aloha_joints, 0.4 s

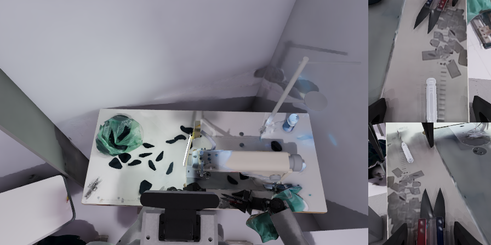R joints 33 -44 3 104 -15 8 56, 299 -240 13, 22 87 -44, 96 -26 -5, 47. L joints -15 16 -32 -112 -33 27 59, 299 -84 14, 7 -71 -71, -100 -9 -1, 88. Camera 26 -19 1409, 44 2 -90, 3 -100 -1
[-0.257, 0.281, -0.557, -1.947, -0.567, 0.476, 1.030, 0.98, 0.572, -0.764, 0.048, 1.811, -0.262, 0.147, 0.984, 0.52]

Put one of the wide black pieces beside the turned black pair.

[-0.266, 0.301, -0.535, -2.012, -0.561, 0.521, 1.063, 1.00, 0.601, -0.776, 0.013, 1.852, -0.281, 0.124, 0.986, 0.52]
